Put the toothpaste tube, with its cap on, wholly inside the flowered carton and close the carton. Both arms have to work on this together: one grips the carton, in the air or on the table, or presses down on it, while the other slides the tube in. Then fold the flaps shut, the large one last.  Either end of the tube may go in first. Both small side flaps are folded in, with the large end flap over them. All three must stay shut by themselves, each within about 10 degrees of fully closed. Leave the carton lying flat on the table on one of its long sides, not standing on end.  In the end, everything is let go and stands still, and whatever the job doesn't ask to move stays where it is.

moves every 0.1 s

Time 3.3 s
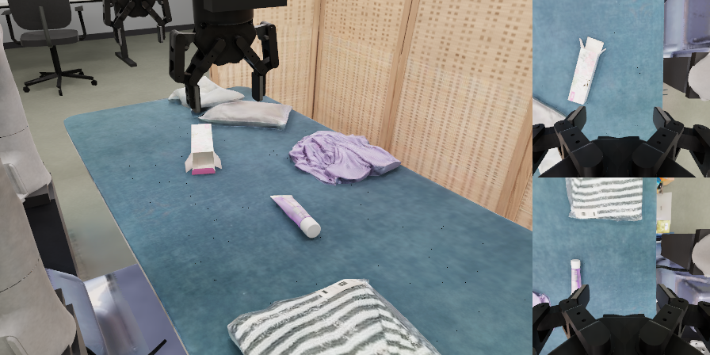C530 R490555389500600503412501452085e385472332 L430558499498600500412498453085e327472444

R507512506503501501475 L505511504497502499500
R514524512505501503475 L511522508494504498500
R520533516507502504479 L515532511492505497500
R524542519508502505488 L518540511489506497500
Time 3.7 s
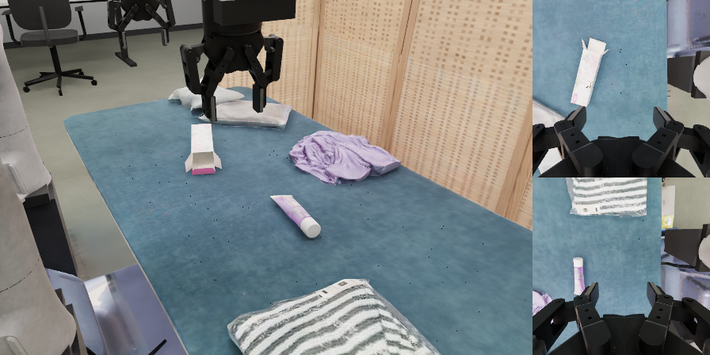C530 R493560391498600507411502454061e390470334 L432562502501600496410499456085e331470446

R525546520509501505500 L520545510488506497500
R524546521509501505500 L520544509489507497500
R524545522509501505500 L521543510489507497500
R524544523509501504500 L522542510489507497500
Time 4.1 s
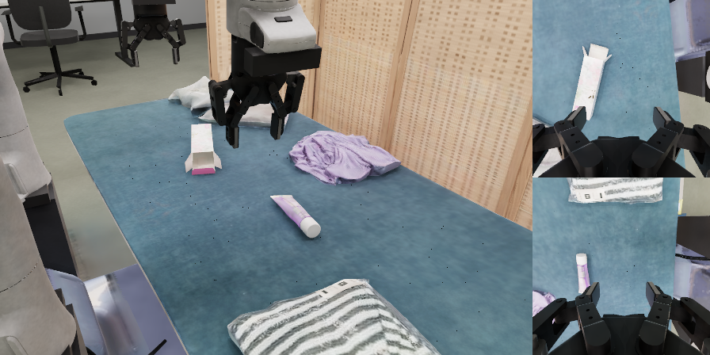C530 R499572396493599515410501456060e403466339 L436574506503599486408498461085e341466455

R525541523509501504500 L522539511489507497500
R527541523509501504500 L523539513489507497500
R528541523509501504500 L524540514489507497500
R529541522508501503500 L524539515490506497500
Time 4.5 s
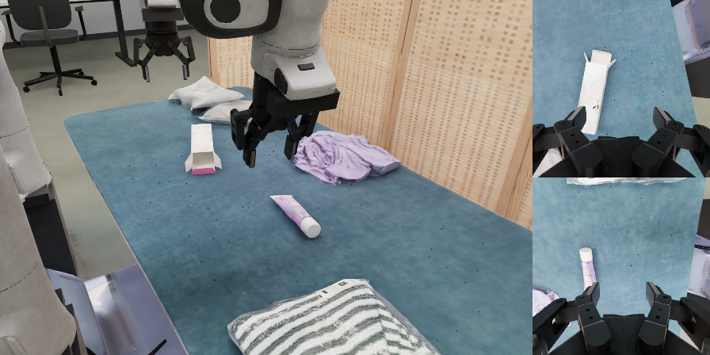C530 R505583402489596525409501458060e417464345 L441584509506597476405497468085e353464463

R530542522508501503500 L524541515490506497500
R530543522508501503500 L525542516490507497500
R530542521507501503500 L524541516491507497500
R531543521507501503500 L524542517491507497500
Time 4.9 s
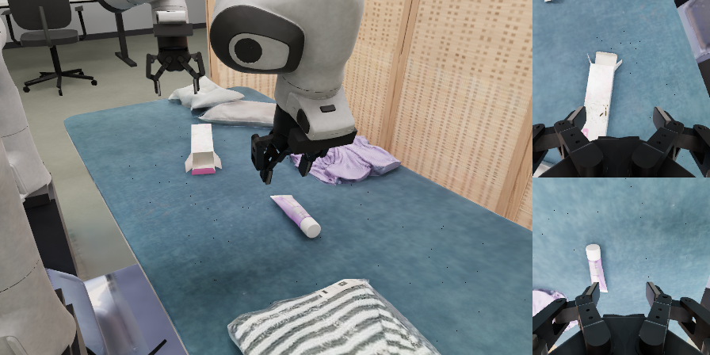C530 R511594408486593534408500460060e431465354 L446594512508594466404498474085e368465470

R531544521507501503500 L524542517491507498500
R530542520507500502500 L522540516491506498500
R524533515504500501500 L517531512493505499500
R521529512503500501500 L514526510493505499500
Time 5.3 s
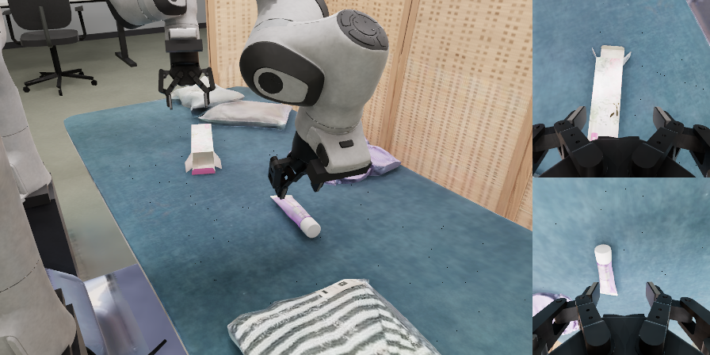C530 R518604413483590540408499462060e444469363 L451604516508591460402499479085e383469476

R519524511503500501500 L512521508493504499500
R517520510504500501500 L511518507493503498500
R514518509504500501500 L509516507493503498500
R511516508504500501500 L507514505494503498500
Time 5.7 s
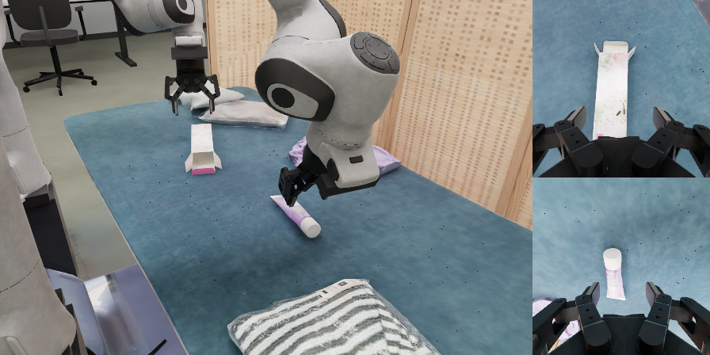C530 R522610415483589543407500463060e450473367 L454609518507590457402499482085e390472480

R509514507503500501500 L507512504494502499500
R507512507503499501500 L507511502494502499500
R506511507503499501500 L507510501494502499500
R506510508504499502500 L507510501495502499500
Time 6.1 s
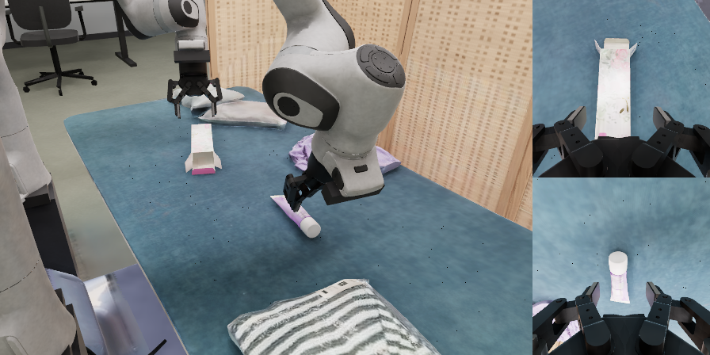C530 R524613416483588544407500463060e453475369 L455612519507589454401499484085e393475482

R505509507503499502500 L506510501495501499500
R504507506503499502500 L505508500495501499500
R502505505 L504505499496501499500
R500503505 L503504499496501499500
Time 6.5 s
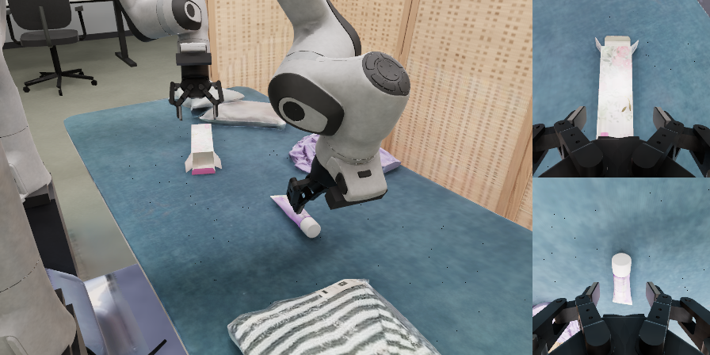C530 R525614417482587545407500463060e455476370 L456613520507588453401499484085e395476483

R500502504 L503502498496500498500
R499501504 L502502498496500498500
R499501504 L502502497497500499500
R499502503 L501502498
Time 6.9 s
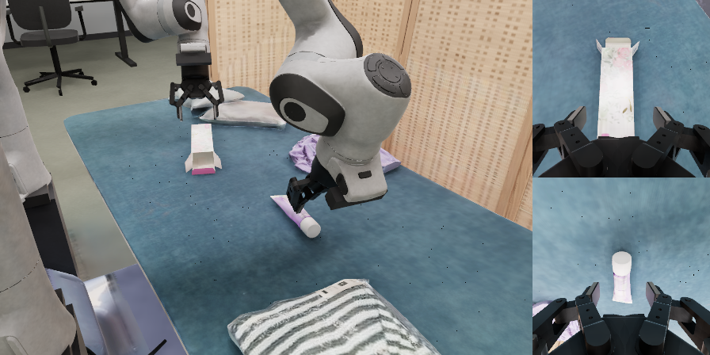C530 R525614417481587546407500463060e455476370 L456613520507587452401500484085e396476483

R500502502 L502502499
L502501499
hold
hold
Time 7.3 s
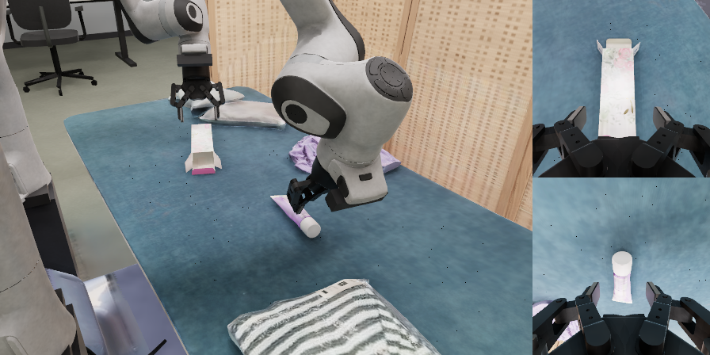C530 R525615418481586546407499462060e456477371 L456614519507587451401500485085e396477484

hold
hold
R498511505 L501511497
R496521509 L502520494
R496524510 L502523493
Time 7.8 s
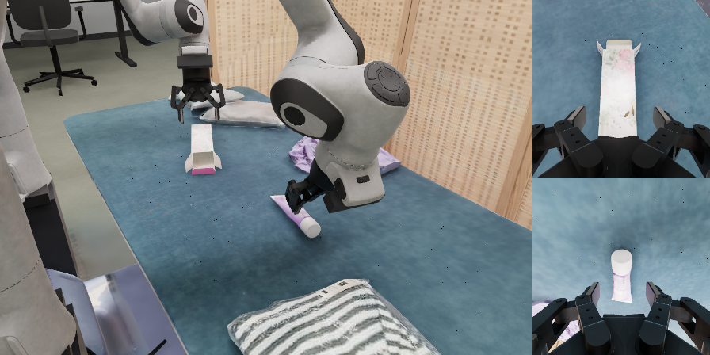C530 R524617420480585548407499462060e457478371 L457616518508586449401500485085e397478484

R498527509 L502526494
R501526508498500498500 L503525496
R503523506498501497500 L504523498
R504519505498501497500 L503519499503501499500
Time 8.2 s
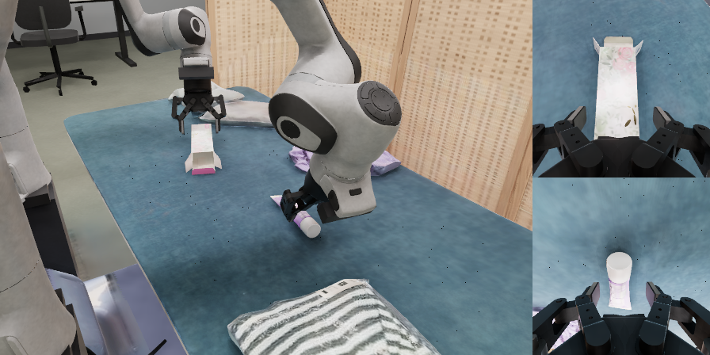C530 R522623423478585548408498462060e461481374 L457622515507585448401499485085e401480485

R504515504498501497500 L503516500
R504513503498501497500 L502513501503500499500
R504512502497501497500 L502512501503500499500
R504512502497501497500 L502512501503499500500
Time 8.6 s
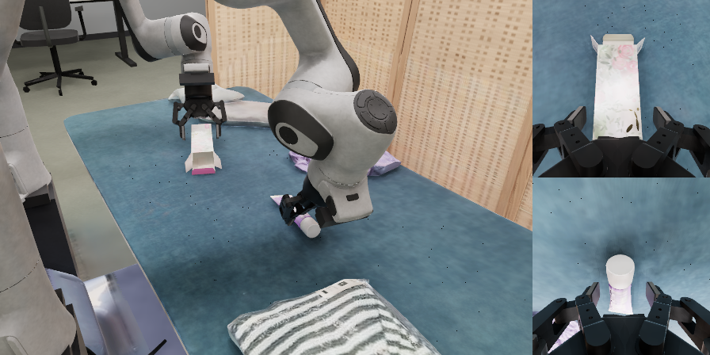C530 R522627424478585548408498462060e462483376 L458625514507585448401499486085e403482486

R503512502497501497500 L502512500503499500500
R503510501498501497500 L502511501503500500500
R504508500498500497500 L502509502503500500500
R504505498498500497500 L501506504504500499500
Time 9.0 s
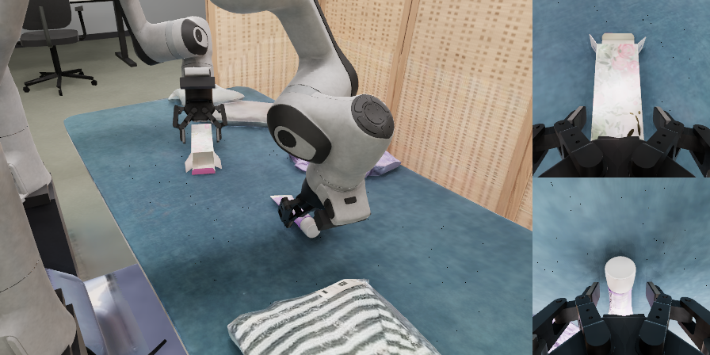C530 R521628425478585548408498462060e463484377 L458627513506585448401499486085e404483486

R505504498498501497500 L501505505504499499500
R505503497498501497500 L501504505504499499500
R504503497497501497500 L500503504503499500500
R503503498498501498500 L499503502
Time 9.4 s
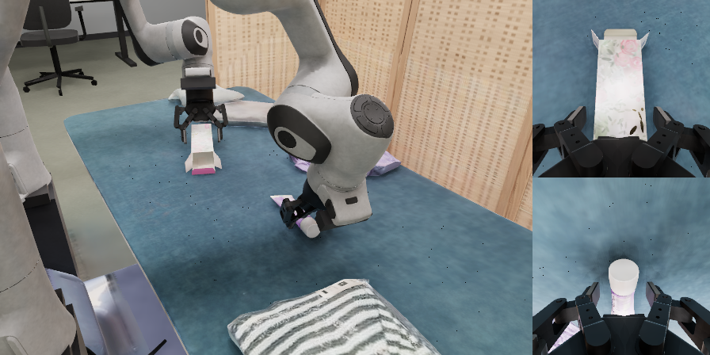C530 R522629425480586548407499462060e464484377 L459628514507586449401500485085e404483486

R501502499 L498502500
L498501499
L498500499
L498500499
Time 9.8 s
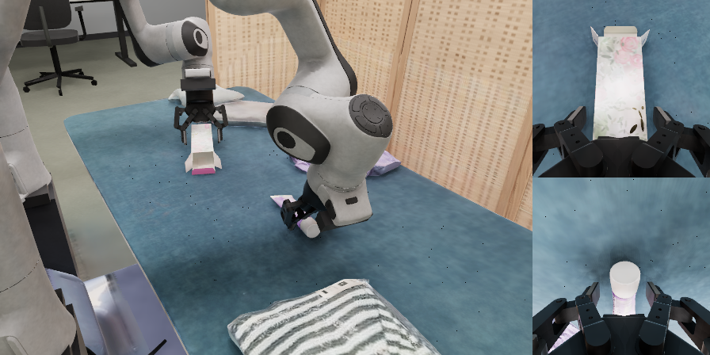C530 R523629425481586547407500462060e464485377 L458628514507586450401500485085e404483486

hold
hold
hold
hold
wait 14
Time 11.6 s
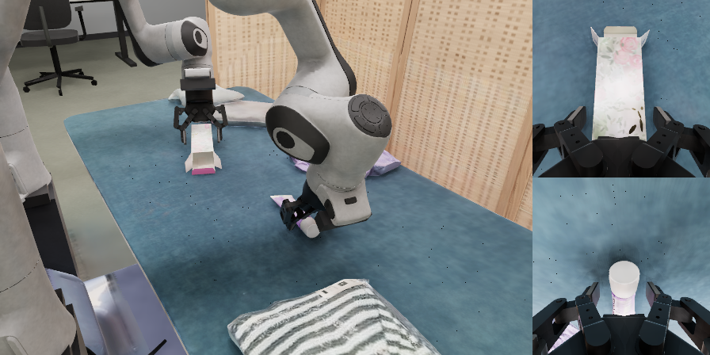C530 R522630425481586547407499463060e464485378 L458628514507586450401500485085e404483486

R500499499500499499460 L500500499500501500460
R500499499500499499460 L500500499500501500460
R499499499500499500460 L500500499500501500460
R499499499500499500460 L500500499500501500460
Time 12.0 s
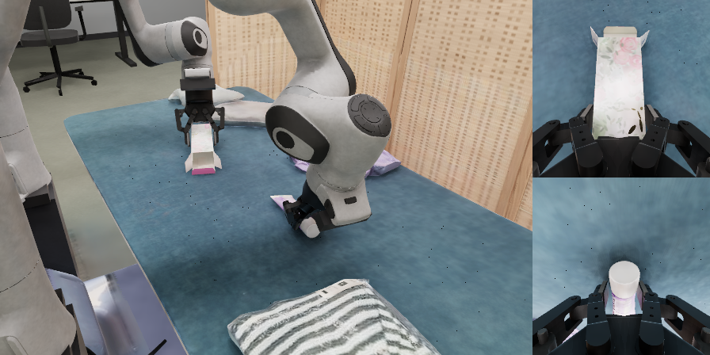C530 R522630425481586547407500463033e464485378 L458628514507586450401500485059e404483486

R499499499500499500463 L500500499500501500460
R499499499500500500471 L500500500500501500460
R499499499500500500471 L499500500500501500460
R499499499500500500471 L499500500500501500460
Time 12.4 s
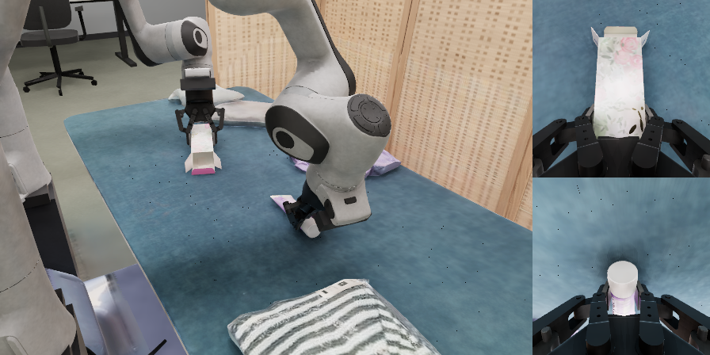C530 R522630425481586547407500463029e463484377 L458628514507586450401500485053e404483486

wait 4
R498492501 L500495499
R496485501499501501490 L501490498
R490472502498502502490 L503485496
R484461502496504504490 L504481494
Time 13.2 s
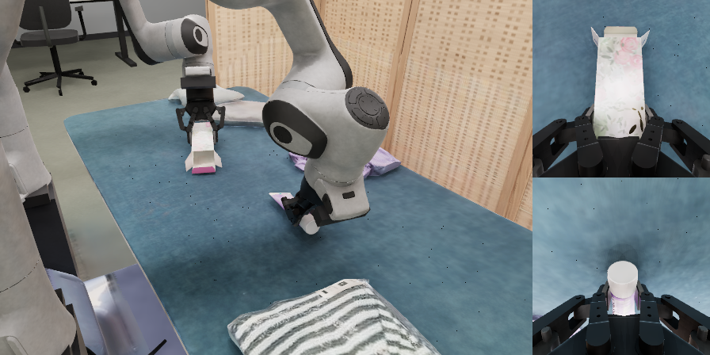C530 R521626425481587545407499464029e461482377 L459626513508587451401501486053e403482485

R484466502497504504490 L503484494
R479465503497505505490 L504488489
R474467502497505506490 L505493485
R464474500495507508490 L509497477
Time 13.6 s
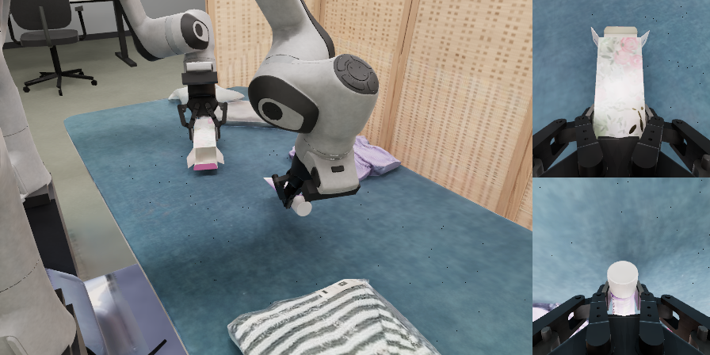C530 R516617426481588543405495468029e453476373 L461623511508587451401502487053e402480484

R455479500493509510490 L513499472
R463486500495507509490 L511499477
R461489500494507508490 L513500478500497501490
R459491499494508508490 L515501479500496500490
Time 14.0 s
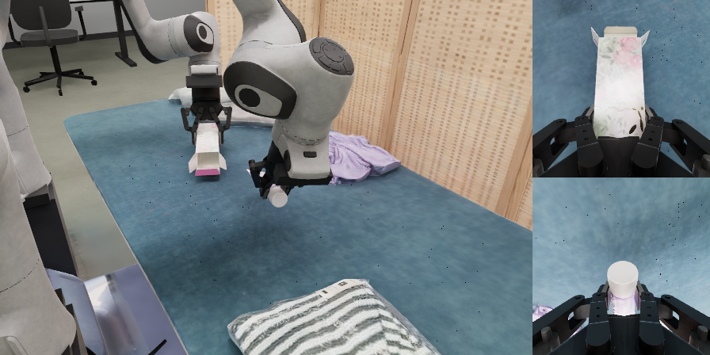C530 R505613427477589540404486476029e446472370 L464624504505586450401500489053e403480482

R455491499493510509490 L517502477500496500490
R451491500492510509490 L514502483500496500490
R450491502492510508490 L510502490500496500490
R453491504492509507490 L507501497500496499490
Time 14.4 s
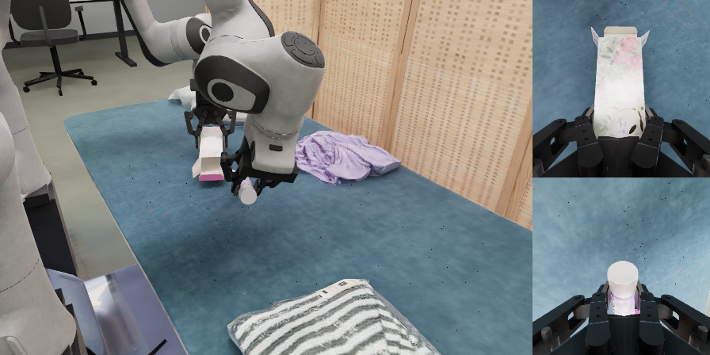C530 R490612427472589536404475486029e439469368 L467624498505586450401499489053e404480480

R457492508493508506490 L505501500500495499490
R461493511494508504490 L504501501500495499490
R475494509496506502490 L504501501500496499490
R484497512497504501490 L503501500500497500490
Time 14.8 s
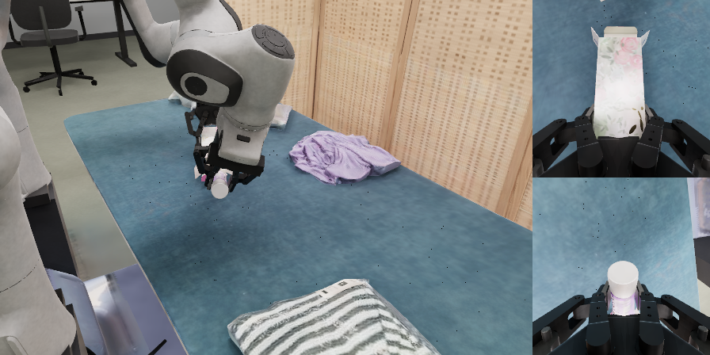C530 R478611429469589532405470493029e434467365 L468624499506587450401500487053e404480480

R490499516 L502501500
R495502520
R496505522
R499506521
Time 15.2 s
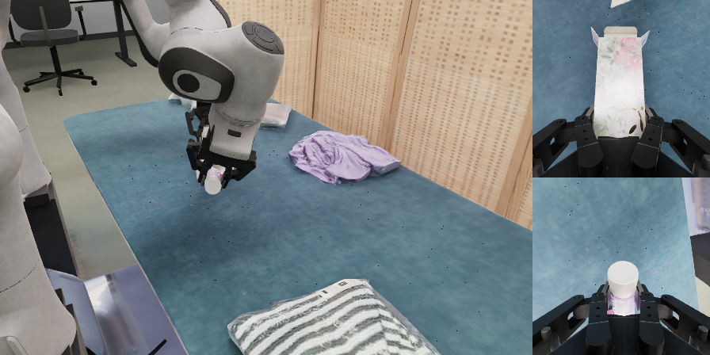C530 R475611432469590532405470494029e433467366 L468624499507587450401500485053e404480480

R502508520
R506510519
R508510519
R509511520
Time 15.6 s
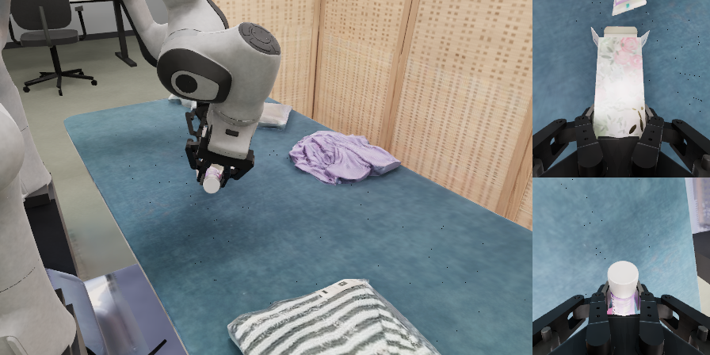C530 R475612434469590532405470494029e434468368 L468624498507587450401500485053e404480480

R509511520
R509510520
R508509517
R507507515
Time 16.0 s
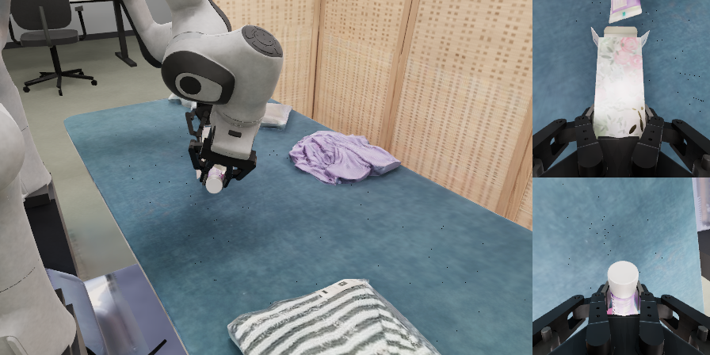C530 R476613437469590532405470494029e435468370 L468624498507587450401500485053e404480480

R506506513
R505505512
R505505512
R505505512
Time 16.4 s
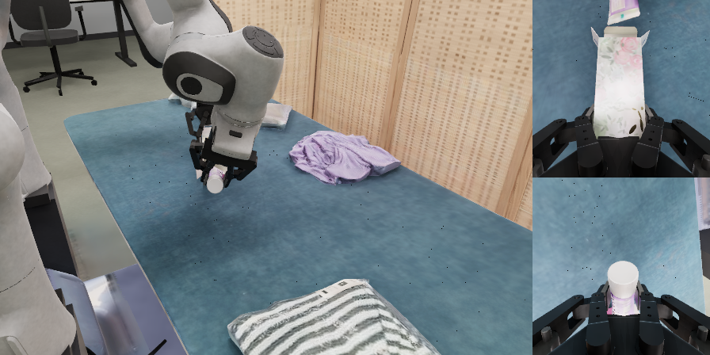C530 R476613438470590532405470494029e436469371 L468624498507587450401500485053e404480480

R505505510
R504504507
R503503503
R502501500
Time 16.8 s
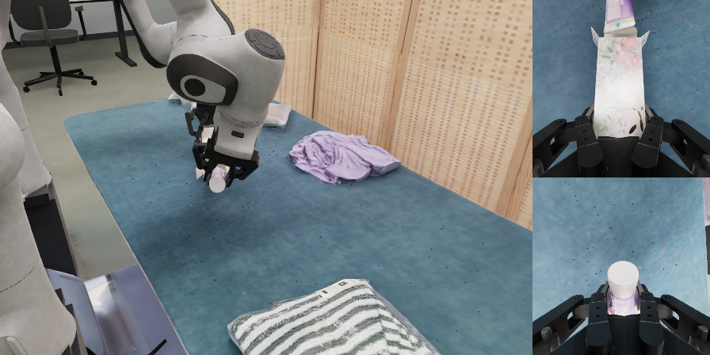C530 R477615440470590532405470495029e437470373 L468624498507586450401499485053e404480480

R501499498
R501498498
R500497498
R499497499
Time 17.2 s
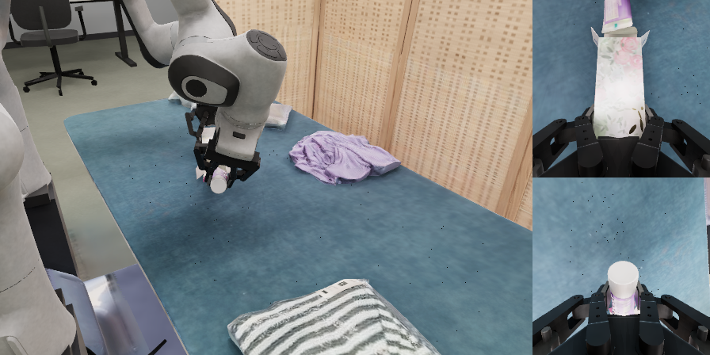C530 R477615440470590532405469496029e438470373 L468624498507586450401499485053e404480480

R499497499
R498497499
R499497499
R499497499
R499497499
R499498499
R498499498
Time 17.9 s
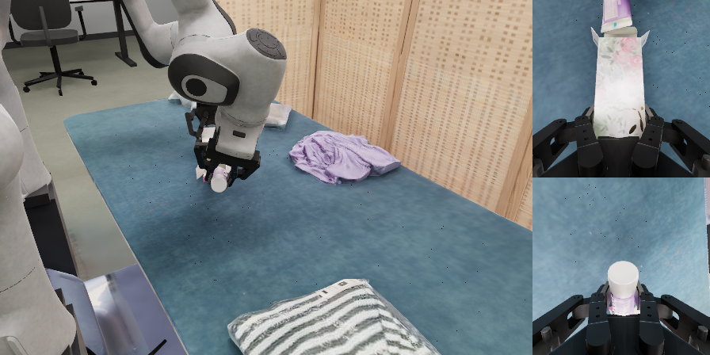C530 R478614440470590532405470496029e438470373 L468624498507586450401499485053e404480480

R498500498
R498500497
R498500498
R498500498
hold
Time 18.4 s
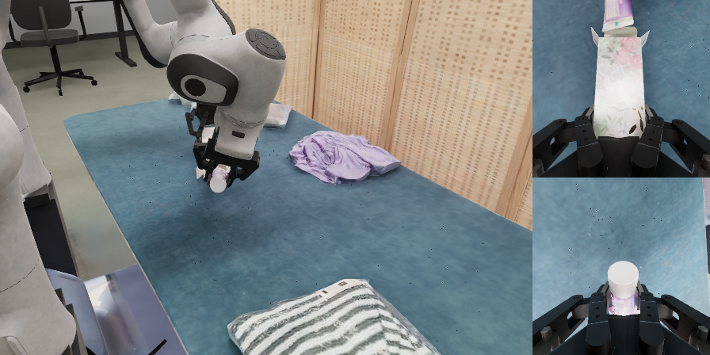C530 R477615440470590532405470496029e437470373 L468624499507587450401500485053e404480480

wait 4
R500501502
R499501504499499500490
R499503507498499500490
R499504510497499500490
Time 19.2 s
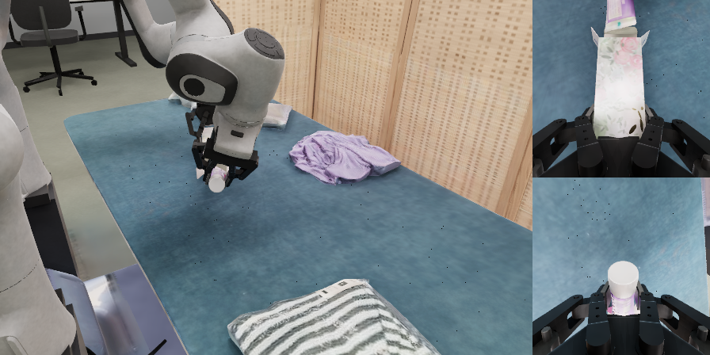C530 R476614440470590531405470495029e437470373 L468624499507587450401500485053e404480480

R499506518498499499490
R499509525499499498490
R499513532501499497490
R500517537501500495490
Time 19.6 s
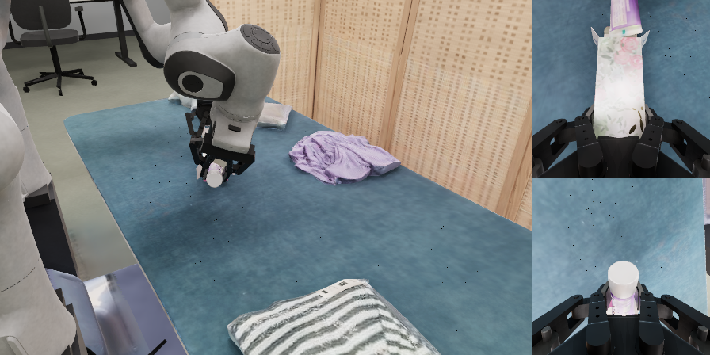C530 R475614445470590531405471493029e437470374 L468624499507587450401500485053e404480480

R501521540504500492490
R501523542506499489490
R501524540508498486490
R501523538508497485490
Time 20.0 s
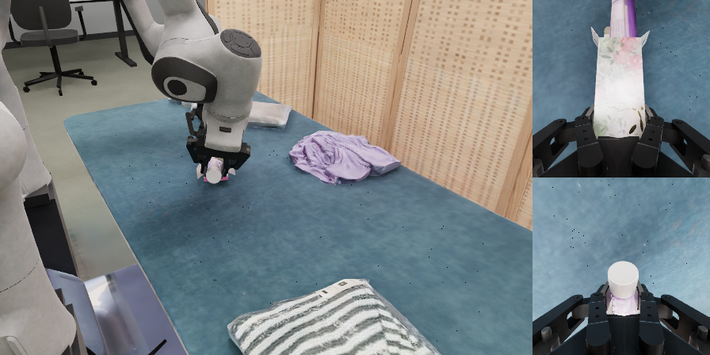C530 R473617455479590538402481491029e438473380 L468624499507587450401500485053e404480480

R503519528506498488490
R503517526505498490490
R504516524504499492490
R504514521504499493490
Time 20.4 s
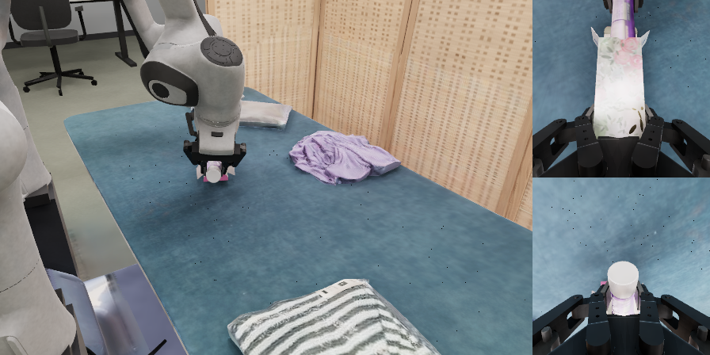C530 R472620461486589543401491488029e439475384 L468624499507587450401500485053e404480480

R504514520503499494490
R504513518503499494490
R504513518502500495490
R504512516502500495490
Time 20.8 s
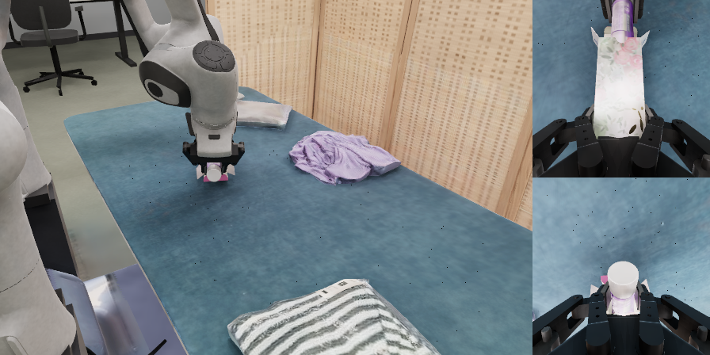C530 R472621464490588546401495487029e440476386 L468624499507587450401500485053e404480480

R504512515501500496490
R503512515501500496490
R503512515501500496490
R503512512500500497490
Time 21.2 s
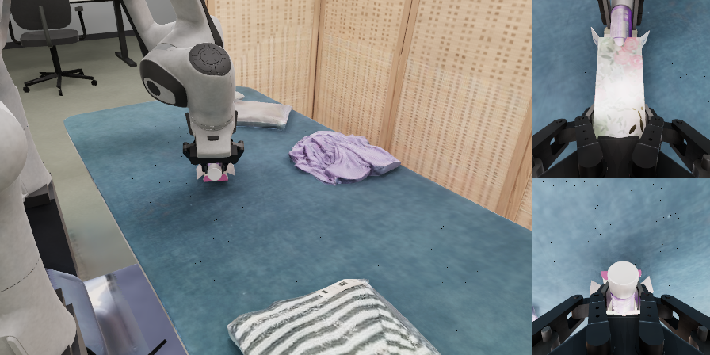C530 R472621467492587548401498487029e441478388 L468624499507587450401500486053e404480480

R503511510
R503511508
R503510506
R502510506
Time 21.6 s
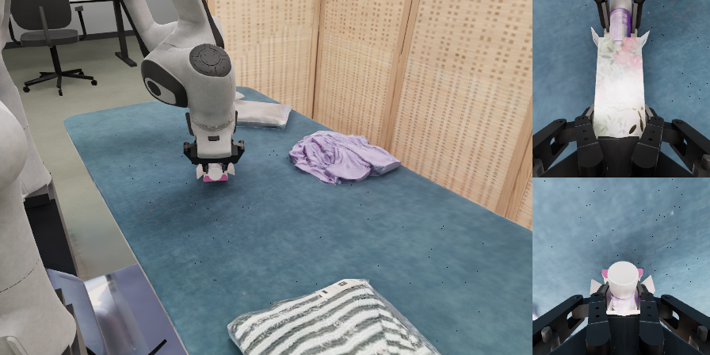C530 R472622467492587549401498487029e442478389 L468624499507587450401500486053e404480480

R502510505
R501509505
R501508503
R501505502
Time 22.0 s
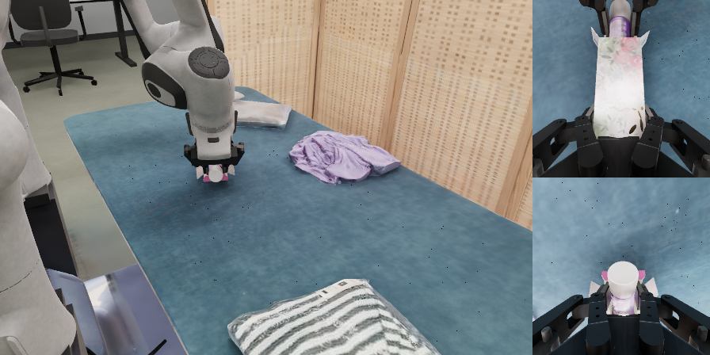C530 R472624469493588548401499487029e442480391 L468624499507587450401500486053e404480480

R502502500
R502499499
R502498499
R501498498
R501498498
R501498498
R501498499
R501498499
R501498499
R500498499
R500498499
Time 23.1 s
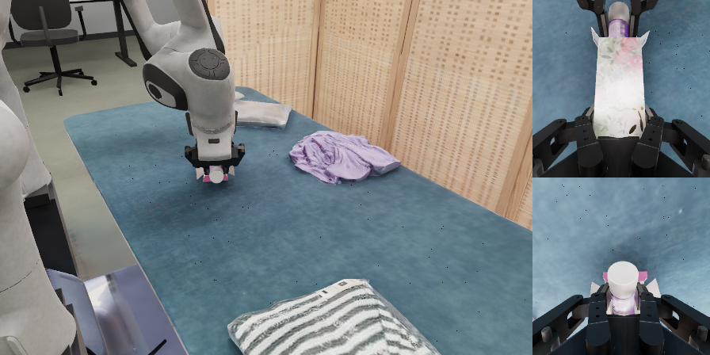C530 R473625469494588547401500487029e443480392 L468624499507587450401500486053e404480480

R500498499
R500498499
R500498499
R500498499
R500498499
R500498499500500500514
R499498499500500500509
R499499499500500500509
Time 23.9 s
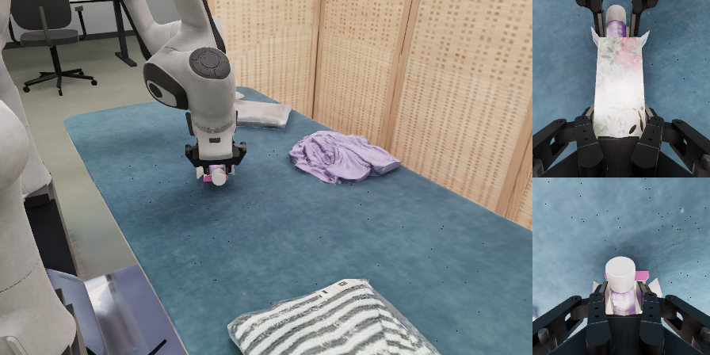C530 R474624469494588548401500487037e442480391 L468624499507587450401500486053e404480480

R497500499
R495502499
R494504499
R495504500
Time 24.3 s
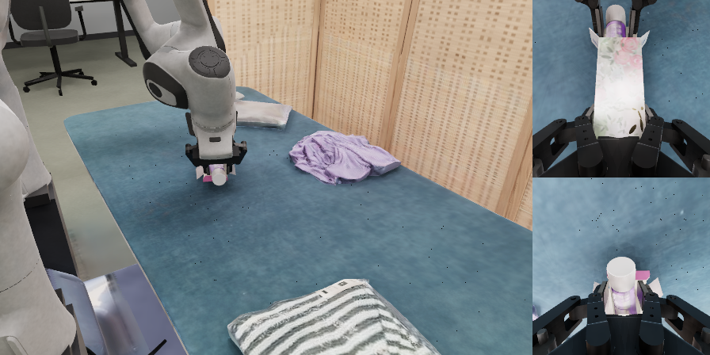C530 R474624468494588547401501487038e442480391 L468624499507587450401500486053e404480480

R496503501
R497502502
R498501502
R499501502
R500501497502500501500
